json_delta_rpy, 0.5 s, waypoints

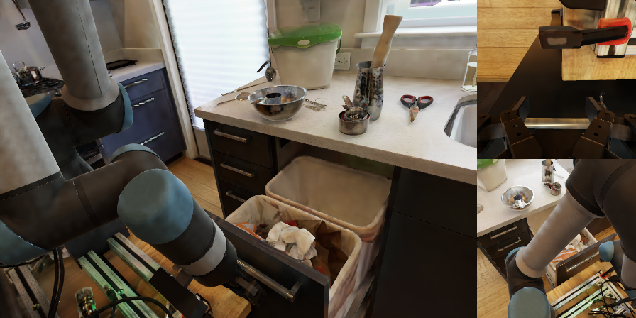R 96 -481 -73, 34 0 -94, 0 100 0, 70. Camera -103 -733 382, 60 62 -51, 65 -75 -13

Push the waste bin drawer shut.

{"arm": {"position": {"x": 12.9, "y": -0.3, "z": -17.7}, "rotation": {"roll": 0.0, "pitch": 0.0, "yaw": 0.1}}}
